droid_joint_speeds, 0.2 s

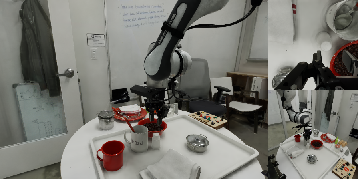R joints 14 41 -3 -112 3 152 90, 599 117 144, 1 0 -100, 99 17 1, 40. Camera 127 475 446, 86 -45 -25, -47 -88 -1

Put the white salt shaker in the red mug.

[-0.04, 0.19, 0.02, 0.08, 0.05, 0.13, -0.07, 0.45]
